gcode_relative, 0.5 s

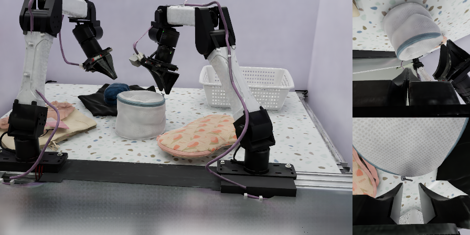R 353 -17 118, -21 27 -94, 74 67 3, 35. L 317 141 170, -19 -52 -83, 69 -68 27, 0. Camera -948 -181 547, 92 8 -37, 9 -100 1

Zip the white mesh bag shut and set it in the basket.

T1 G91 G1 X-0.4 Y-0.1 Z-0.5 A0.1 B0.1 C0.1 S36.6
T2 G91 G1 X0.0 Y0.0 Z0.0 A0.0 B0.0 C0.0 S0.5
